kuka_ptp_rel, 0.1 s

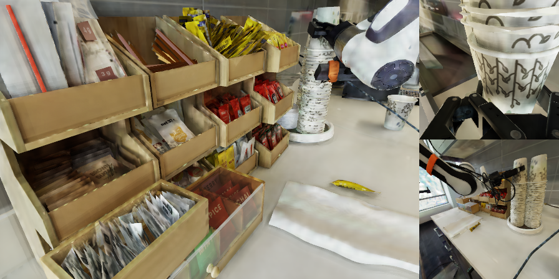R joints -67 7 48 -125 -148 114 153, 639 -355 365, 60 -75 28, 78 63 3, 70. Camera 410 501 375, 56 -71 -42, -79 -61 -2

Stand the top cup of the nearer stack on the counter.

PTP_REL {A1 0.01, A2 -0.09, A3 -0.08, A4 -0.05, A5 -0.03, A6 0.10, A7 0.05}
GRIP(71.5)
